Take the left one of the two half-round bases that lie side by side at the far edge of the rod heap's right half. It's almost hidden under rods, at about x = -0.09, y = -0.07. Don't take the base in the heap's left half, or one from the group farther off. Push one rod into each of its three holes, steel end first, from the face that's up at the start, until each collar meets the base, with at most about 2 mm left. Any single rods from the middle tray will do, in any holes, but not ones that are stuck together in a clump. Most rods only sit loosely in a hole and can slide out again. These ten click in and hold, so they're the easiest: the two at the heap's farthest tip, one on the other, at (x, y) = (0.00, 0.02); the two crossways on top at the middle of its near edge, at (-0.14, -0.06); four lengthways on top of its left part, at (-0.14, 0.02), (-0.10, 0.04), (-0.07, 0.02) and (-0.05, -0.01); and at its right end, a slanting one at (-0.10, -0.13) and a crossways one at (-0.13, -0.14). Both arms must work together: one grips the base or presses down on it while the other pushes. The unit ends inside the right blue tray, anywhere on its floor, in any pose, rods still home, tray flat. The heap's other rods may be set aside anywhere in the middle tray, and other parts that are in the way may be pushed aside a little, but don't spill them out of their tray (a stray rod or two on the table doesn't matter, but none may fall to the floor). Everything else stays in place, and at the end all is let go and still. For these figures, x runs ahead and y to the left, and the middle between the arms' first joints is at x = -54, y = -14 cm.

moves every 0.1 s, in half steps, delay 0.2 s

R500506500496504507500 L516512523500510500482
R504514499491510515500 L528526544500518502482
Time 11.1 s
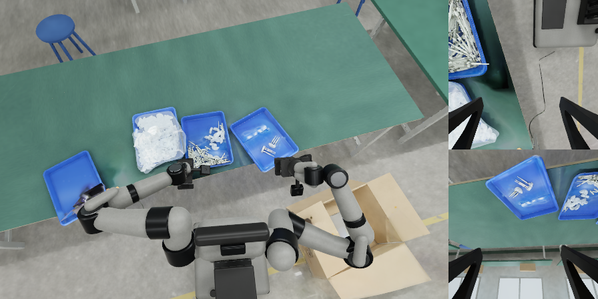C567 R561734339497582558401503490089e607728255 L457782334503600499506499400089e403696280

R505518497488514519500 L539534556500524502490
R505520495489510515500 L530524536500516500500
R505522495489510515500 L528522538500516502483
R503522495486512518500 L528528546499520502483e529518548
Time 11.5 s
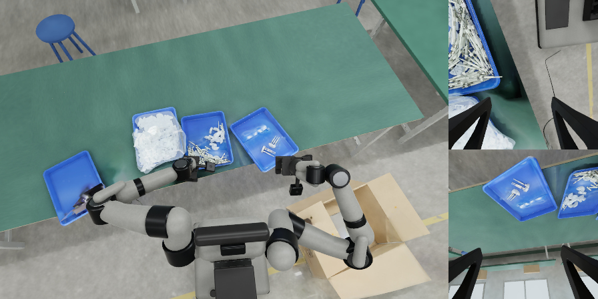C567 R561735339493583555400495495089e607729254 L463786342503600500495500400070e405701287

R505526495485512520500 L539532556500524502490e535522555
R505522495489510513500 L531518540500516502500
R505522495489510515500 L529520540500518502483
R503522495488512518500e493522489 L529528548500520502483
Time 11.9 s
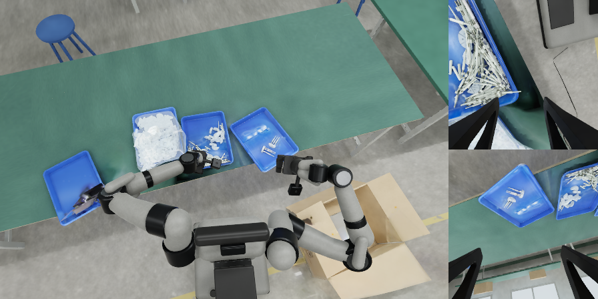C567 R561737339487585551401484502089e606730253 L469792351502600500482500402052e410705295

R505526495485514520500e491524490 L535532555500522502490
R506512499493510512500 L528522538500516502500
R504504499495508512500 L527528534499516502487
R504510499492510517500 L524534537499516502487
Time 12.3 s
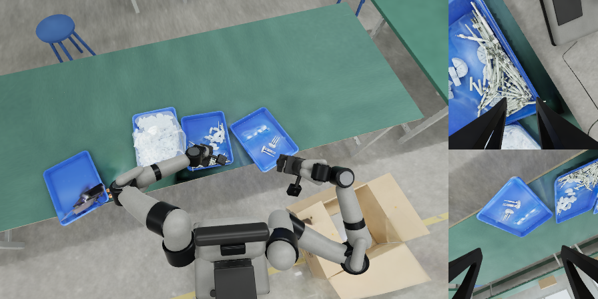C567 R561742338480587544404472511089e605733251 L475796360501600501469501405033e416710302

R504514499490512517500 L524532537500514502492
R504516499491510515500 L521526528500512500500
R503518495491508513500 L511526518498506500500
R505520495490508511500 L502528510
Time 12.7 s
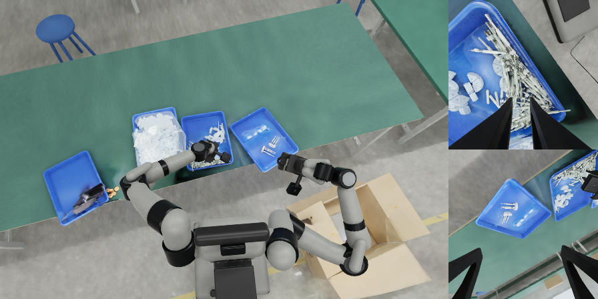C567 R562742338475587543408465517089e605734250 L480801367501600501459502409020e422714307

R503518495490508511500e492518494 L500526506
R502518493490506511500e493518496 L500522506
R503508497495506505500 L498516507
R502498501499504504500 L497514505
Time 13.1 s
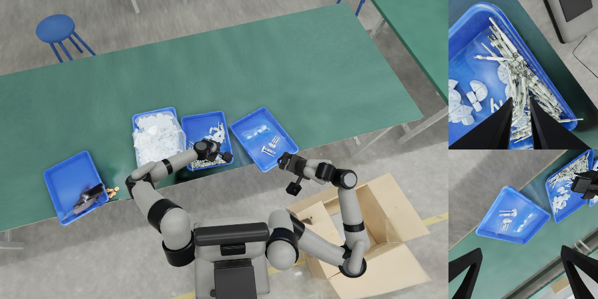C567 R562745338469587539412458523089e604736248 L482806369501600500458501409020e425718309

R502502501 L497512505
R502504501499502502500 L498512507
R502506500497504503500 L498512507
R502504500497504505500 L499512504
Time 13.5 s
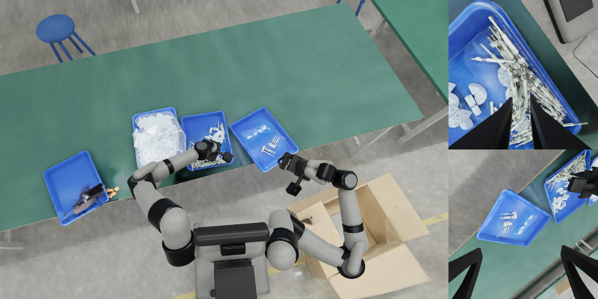C567 R562746337467586538414456526089e603737247 L482808370501600500458500409020e426719310

R502504500 L497508505
R502504500 L497504505
L495504505
L495504503
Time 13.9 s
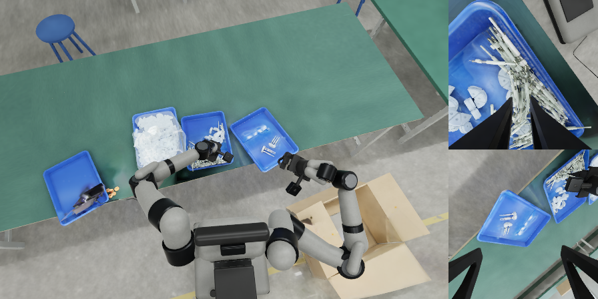C567 R562746337467586538415455527089e603738247 L483809370501600499458500409020e427720310

L495504503
L495502503
L497502503
hold
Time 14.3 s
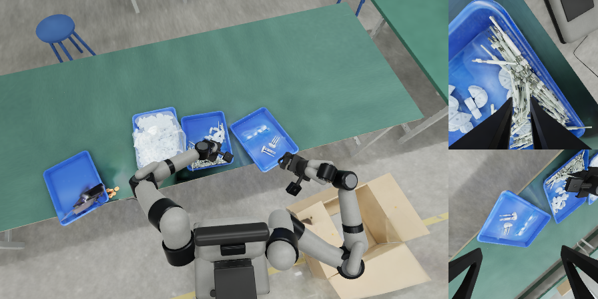C567 R562746337466586538415455527089e603738247 L482809370501600500458500409020e427720310

hold
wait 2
R500506498496504507500 L499510504
R500512498491508513500 L500516508
R501512498491510515500 L500518506
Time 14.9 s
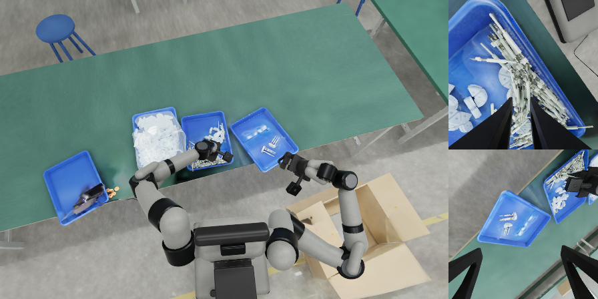C567 R562746337466586538415455528089e603738247 L482809370501600500458500409020e427720310

R499514496491508515500 L501514504
R499512496494506510500 L501508504
R499512496492506510500e491516496 L501506504
R501514496491508513500e490518494 L503506503
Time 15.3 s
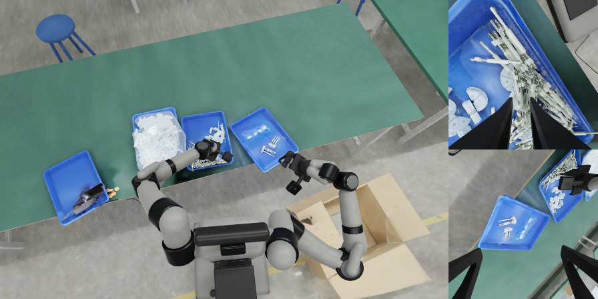C567 R562747338460584536422448535089e602739246 L482813372501600500458500409020e428722311

R501508498493508512500 L502508501
R498500500497506511500 L500510502
R498504500496506509500 L500508502
R500504500497504505500
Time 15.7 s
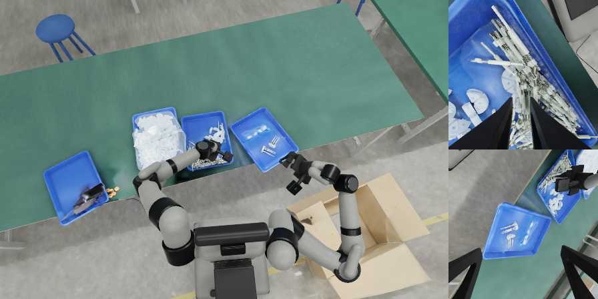C567 R563750337455583533428444542089e601741244 L482814373501600500458500409020e429723311

hold
hold
hold
hold
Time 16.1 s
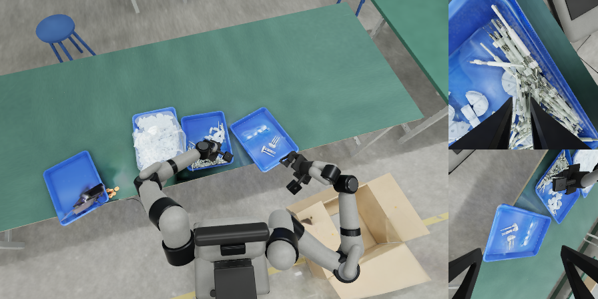C567 R563750337453582533431443544089e600742244 L482815373501600500458500409020e429724311

R500510498493508514500 L500502502
R501518498486514526500 L501504504
R505526495481518532500 L503506505
R503526495481518530500e477528481 L503506505
R500526494483518529500e473532482 L503506505
R503518497485520529500 L503506505
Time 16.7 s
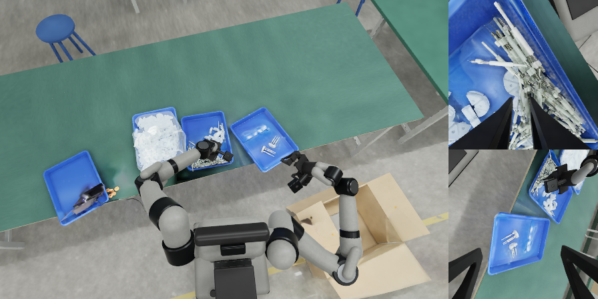C567 R563754337442576531446437556089e598744241 L482816374500600500458500409020e430724312

R500508502488518528500 L505506505
R498516500485518529500 L505506505
R501516498488512518500e479524491 L504504501
R501514498490510517500e476526494 L497504503
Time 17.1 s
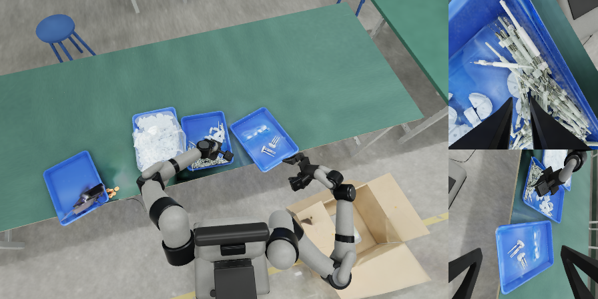C567 R563757337431566531468435568089e594748238 L483817375500600500458500409020e431725312

R500508502492510517500 L491504506
R500500506494510516500 L489504507
R497498505498504509500 L495502503
R497502503496506509500e484518500 L497502503
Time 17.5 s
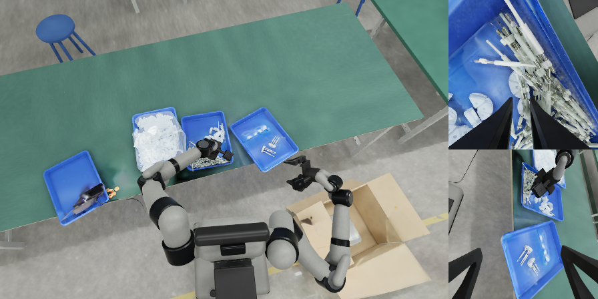C567 R563761336426559531483438577089e590752235 L482817376501600500458500409020e432726312

R499504502495508514500e479520499 L493502504
R499502504494510516500 L491502504
R498498507495508512500 L491504504
R497498505498504507500 L492502502
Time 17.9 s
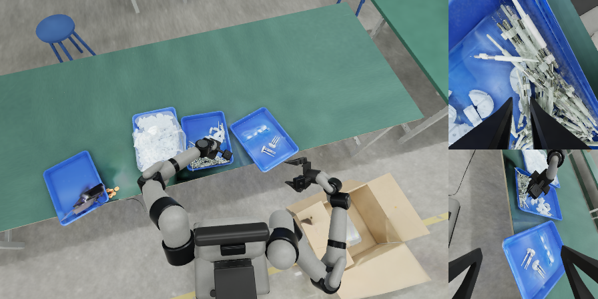C567 R563763336422553533494441580089e588754234 L481818376501600500458500409020e432726312

R497496503 L496502501
R499496502
R499496502
R496494501
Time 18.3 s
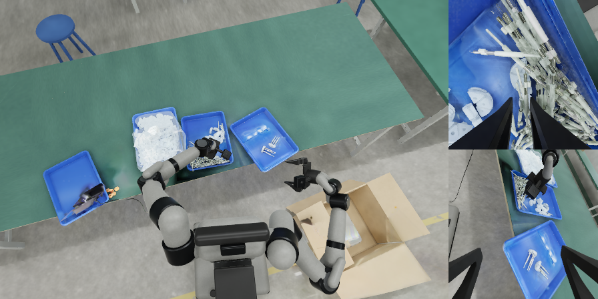C567 R563763336421551534498442582089e587755234 L480818377501600500458500409020e432726312

R499496502
R499496502
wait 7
R498506500493506512500 L500500500500500500480
R497512503488514524500 L500500500500500500480
R497518503483520531500 L502492508502500500490
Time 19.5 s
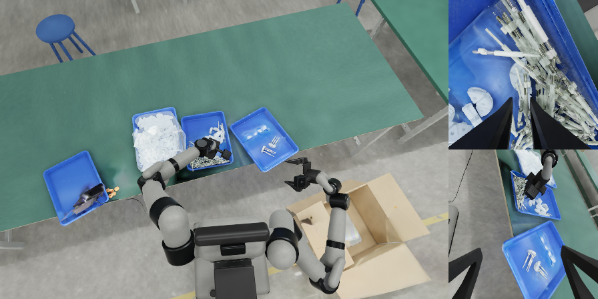C567 R563763336420550534499442582089e586755234 L480818377501600500458500409015e432726312

R498522499481520532500e461524483 L505484513500500500491
R487538499477512531500e467526494 L514486531500500500491
R483544504477504531500 L522490544
R471540522479494524491 L523496540
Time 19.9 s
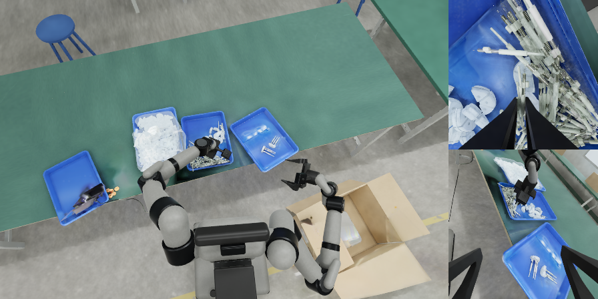C567 R562765338416536540520453586089e583758233 L481817379501600500458501409009e433726313

R463540532481490521491 L520502528
R464528530486490516494 L512502515
R467524531487492514493 L507502504498500500514
R460528537486490516493 L503502497498502500511
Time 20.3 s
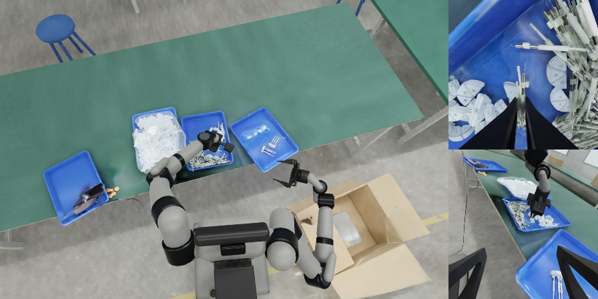C567 R554774342408525531523470592080e584761238 L484817387501600502458502409009e439727316

R456528536486488516500 L499500496498500500509
R460524539486490516494 L497486497
R457524542486490516494 L497472495499496502500
R460526537486490516500 L494466493
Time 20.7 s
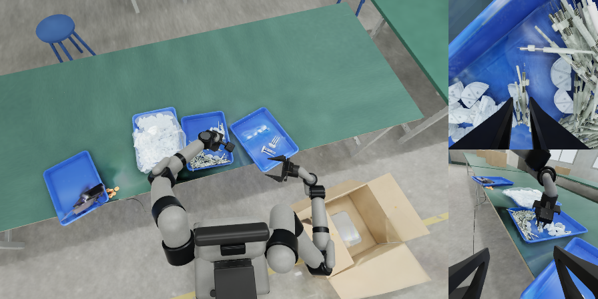C567 R545779348404515522519482596071e587762248 L485817387501600502457502410019e440727317

R461524541487492516493 L492474494499488502500
R455524542486490518493 L487488489498478500500
R456522536486488518500e490506567 L487496483498476500500
R481508523494494508500e502496541 L487496481498472500500
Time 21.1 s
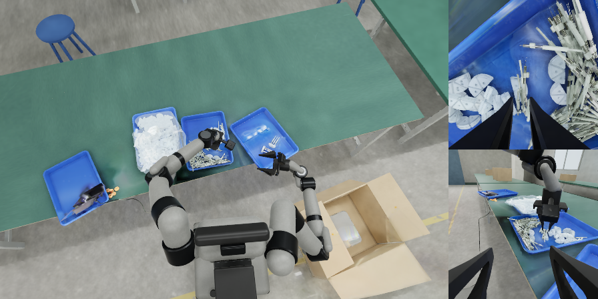C567 R536785356401505514514495599061e587764260 L485812387501600502464502407019e438725316

R501498510 L488498476496466501500
R507498502 L487500474498464500500
R504498501 L490500476498466500500
R504498501 L487500474498466500500
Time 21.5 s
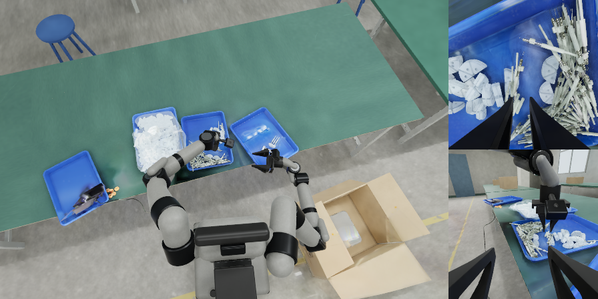C567 R531787359400500510510501599059e585764267 L482811384500600501485501401019e436725315

R504498501e514488505 L488500476498464500500
R504498501e516488504 L490502478500464498500
L491504480500466498500
R500504498 L495510487498480499500
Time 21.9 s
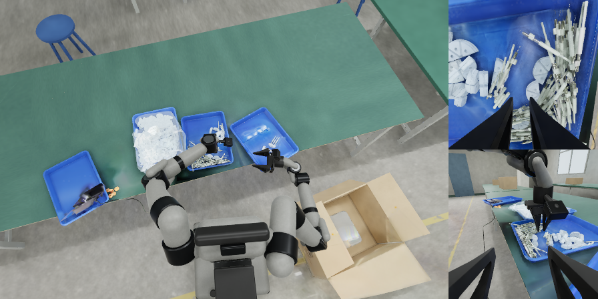C567 R532787359401500510510500599059e586764267 L480811380499600501509501400019e435727314

R500506498 L498516492498494500500
R500504498 L501514496
L503512497
L503512497
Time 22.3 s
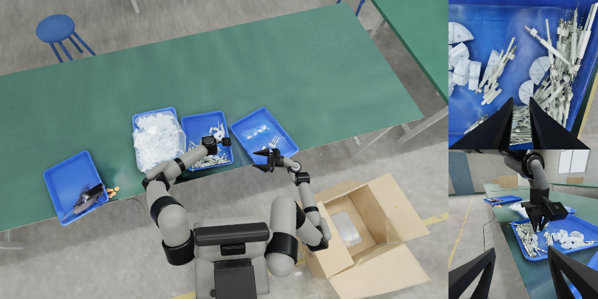C567 R532787359400500510510500600059e587763268 L479812378500600501521501402019e435730313

Re511490503 L501512498
Re514488505 L501510498
L502508500
R503498503
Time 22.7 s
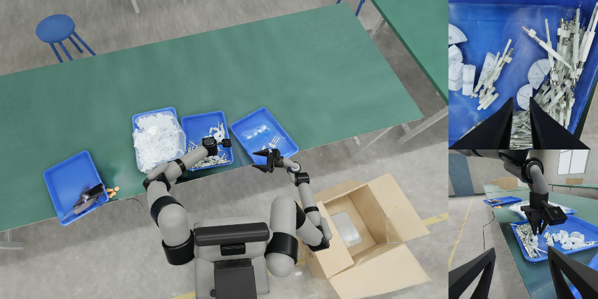C567 R531787359401500510510500599059e588762268 L479815378500600500521500402019e435731313

hold
hold
hold
hold
hold
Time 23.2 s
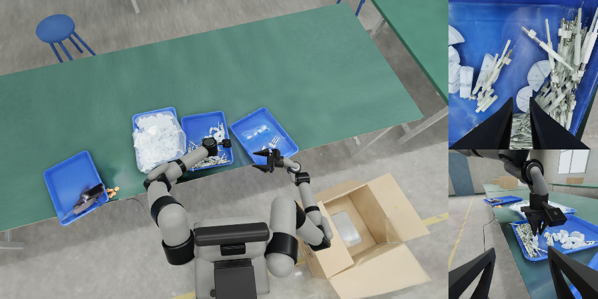C567 R532787359401500510510500599059e589762268 L479816378500600500521500402019e436732313

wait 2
L500506500
L500510500
L500512498
L500508498500500498510
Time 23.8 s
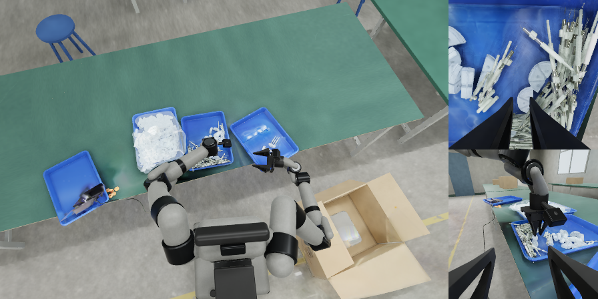C567 R532787359401500510510500599059e589762268 L479816378500600501521501402019e436732313

L500502500500500498510
L498500499500500500507
L497500497
L497502497
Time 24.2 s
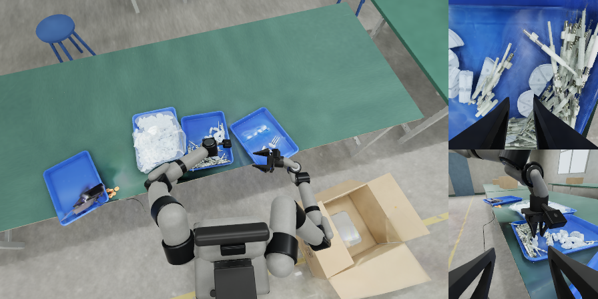C567 R532787359401500510510500599059e589762268 L480817378500600501521501402027e436733312

hold
L500504498
L500508498
L500510498
L498514499
L500510500
L502506500
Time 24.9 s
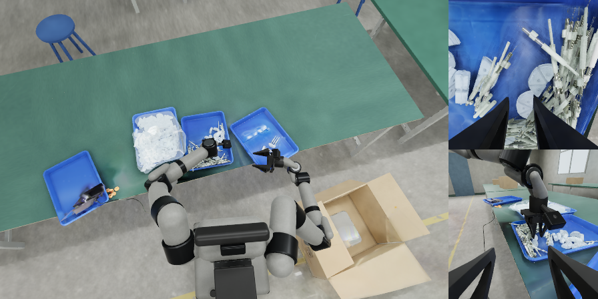C567 R532787359401500510510500599059e589762268 L479818378500600501521500402028e436733312

hold
hold
L500502500500500500471
L500502500498500500471
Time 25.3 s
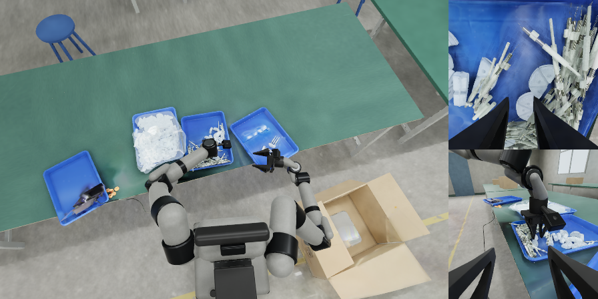C567 R532787359401500510510500599059e589762268 L479819378500600501521501402028e437733312

L500500500500500500482
L500500500500500500482
L500500500500500500482
L501500504
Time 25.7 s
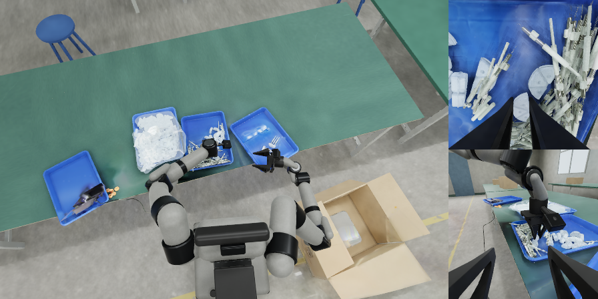C567 R532787359401500510510500599059e589762268 L479819378500600500521500402018e437733312

L502498508
L502498510
L502498510
L502498510
L502498510
L502498510
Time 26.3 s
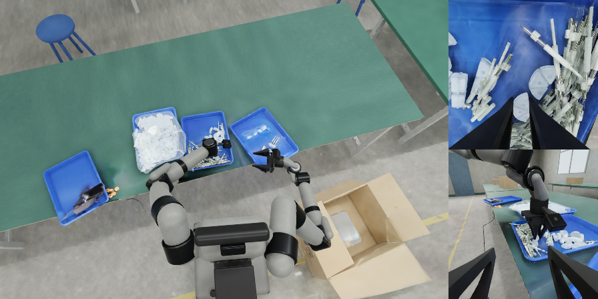C567 R532787359401500510510500599059e589762268 L479819378500600499522499402018e438733313

L502498510
L502498510
L502498510
L502498510
L502498510
L502498510
L502498510
L502498510
L502498508
L503496514
L504496517
L503496520
L500500500500500500490
L500500500500500500490
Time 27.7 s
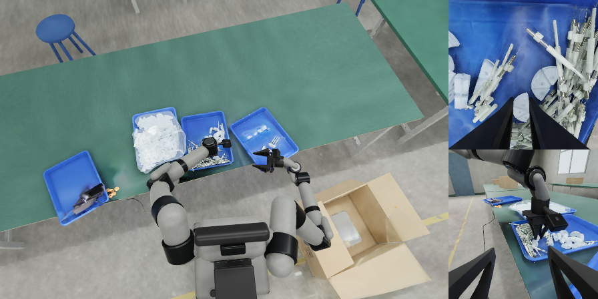C567 R532787359401500510510500599059e589762268 L479819379500600499522499402018e438733313

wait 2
L500498500
L500496498
L501496504
L502496510
L502496508
L504496507
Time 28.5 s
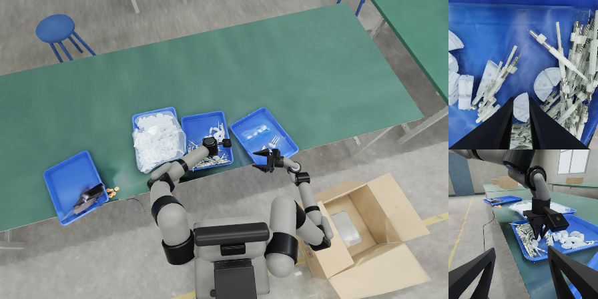C567 R532787359401500510510500599059e589762268 L480819379500600499521499402018e439733313

L505496513
L505496511
L505496511
L503496503
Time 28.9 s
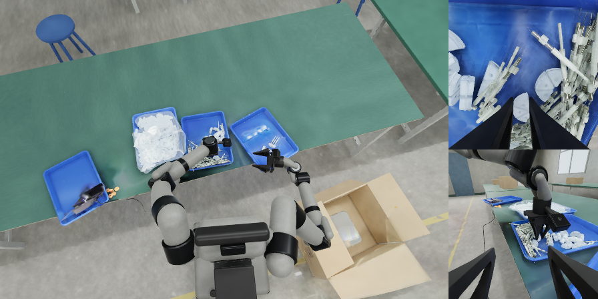C567 R532787359401500510510500599059e589762268 L480819380500600498522498402018e439733314

L503496503
L503496503
L501496504
L501498504
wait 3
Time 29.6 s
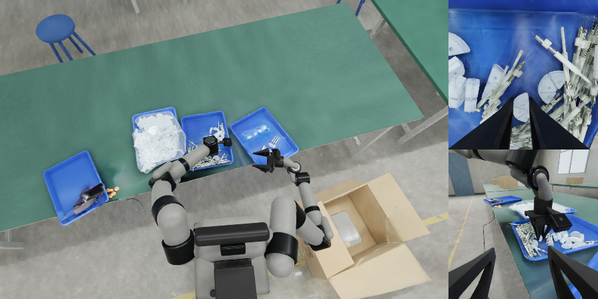C567 R532787359401500510510500599059e589762268 L480819381500600499522499402018e440733314

hold
L500500500500500500514
L500500500500500500510
L500500500500500500509
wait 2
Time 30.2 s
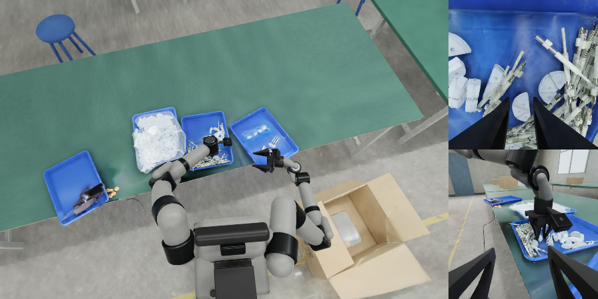C567 R532787359401500510510500599059e589762268 L480819381500600499522499402027e440733314

hold
L491500496
L482502494
L482504494
L486502495500500500472
L498500499500500500472
L500500498500500500480
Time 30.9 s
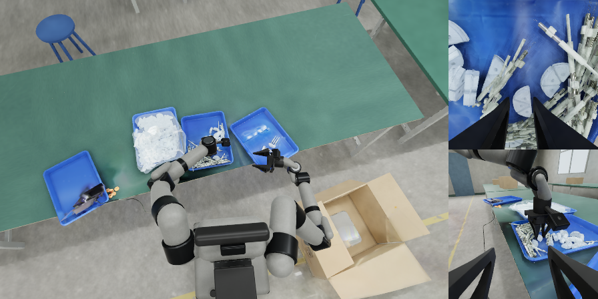C567 R532787359401500510510500599059e589762268 L478819381500600499522499402023e439733314

L498500499500500500480
L497500497500500500480
L500494498
L500488502
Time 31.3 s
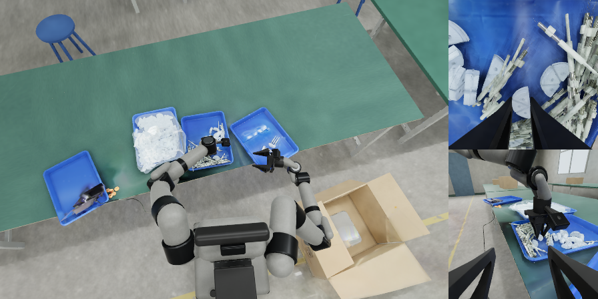C567 R532787359401500510510500599059e589762268 L478819381500600499521499402020e438733314

L501480506
L501474506
L500482502
L498494499
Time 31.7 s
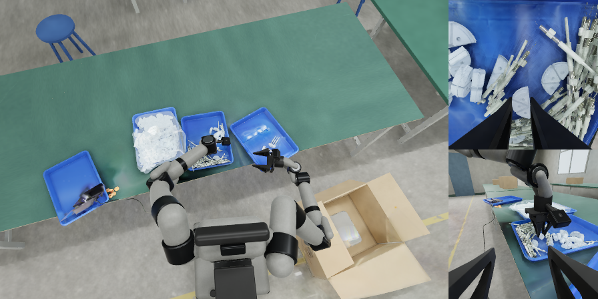C567 R532787359401500510510500599059e589762268 L478817382500600500521500402020e438732314

L497500495
L497500495
L497500495
L499500494
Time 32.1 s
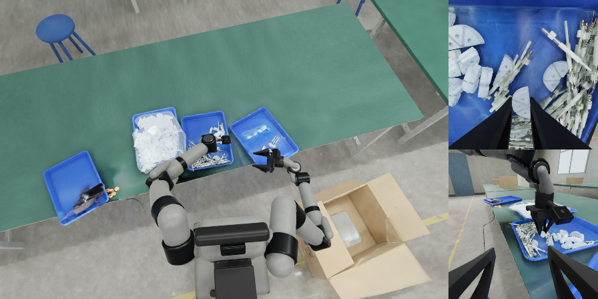C567 R532787359401500510510500599059e589762268 L479815382500600501521501402020e438731314

hold
hold
hold
hold
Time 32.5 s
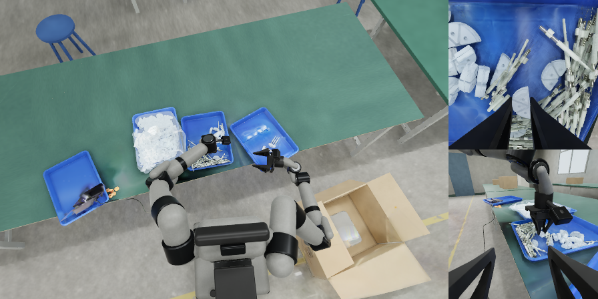C567 R532787359401500510510500599059e589762268 L478815382500600500521500402020e438731314

hold
L501478496500504500490
L500454494500508500490
L500456500504522499490
L497474503506534499490
L496490493501540498490
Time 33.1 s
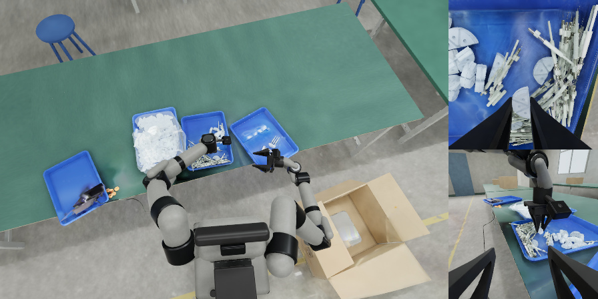C567 R532787359401500510510500599059e589762268 L479810381501600500516500401020e435728314

L495492489502540500490
L497484495504540499490
L500482498506540499490
L497486497504540499490
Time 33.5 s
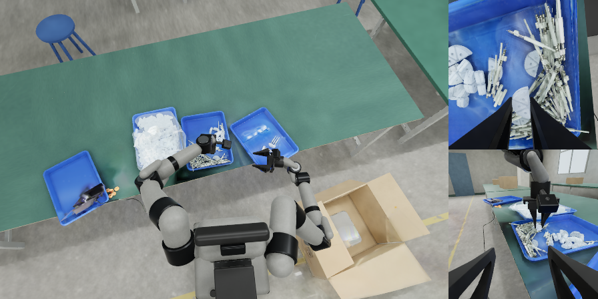C567 R532787359401500510510500599059e589762268 L480807378503600500489501401020e430723312

L499488494504540499490
Re507492504 L498488492504540499490
Re509492504 L500486494503540497490
L500486494503540497490
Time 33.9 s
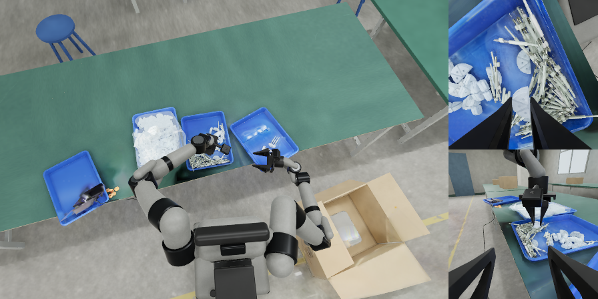C567 R531787359401500510510500599059e589761269 L480805377505600502462503408020e426719310

L499486496506540499490
L497486497506540499490
L499488496506540499490
L501486498505540497490
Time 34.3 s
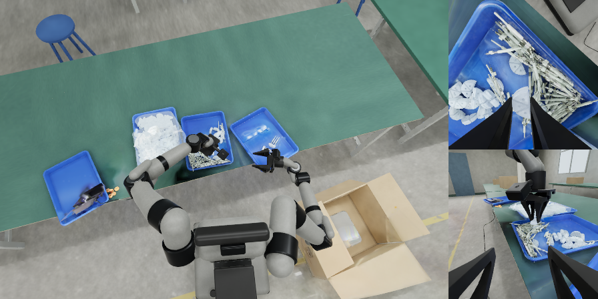C567 R531787359400500510510500600059e590761269 L481802374507600501437506423020e424716309

L499488496505540497490
L498488499505538497490
L498488499505538497490
R471504507 L500484500505538497490
